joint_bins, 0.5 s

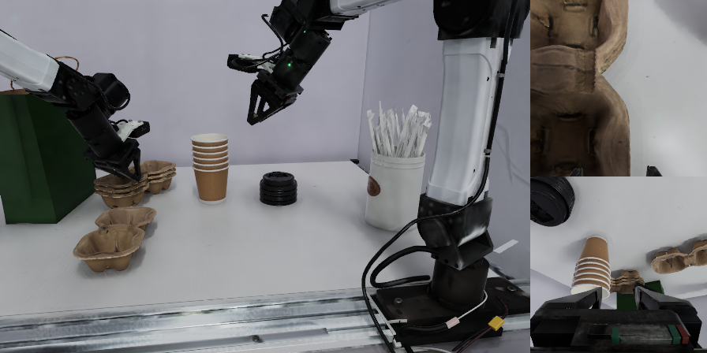R joints 27 91 84 -50 -19 -26, 335 -168 225, 31 52 -80, -86 51 0, 36. L joints -35 117 86 -25 -4 -3, 428 109 87, 49 -27 -83, -52 -85 -3, 36. Camera -395 -84 339, 94 -13 -31, -13 -99 0

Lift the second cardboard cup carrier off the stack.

128 128 128 128 128 128 98 128 128 127 128 128 129 100
